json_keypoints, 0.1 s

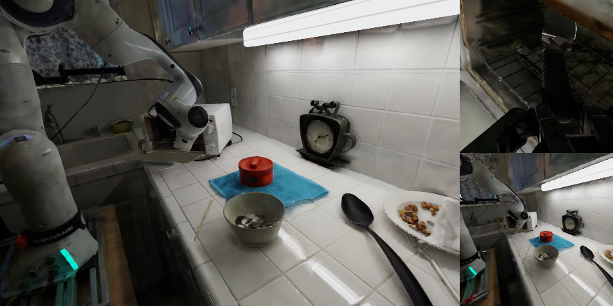R 469 268 92, 9 90 -43, 98 -1 20, 26. Camera 168 -686 395, 46 80 -38, 85 -53 -8
{"arm": {"points": [458.2, 160.3, 143.2, 446.8, 268.3, 87.2, 492.0, 267.9, 96.4]}}

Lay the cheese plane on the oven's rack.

{"arm": {"points": [460.8, 158.6, 143.6, 462.8, 266.3, 89.7, 482.7, 266.2, 94.0]}}
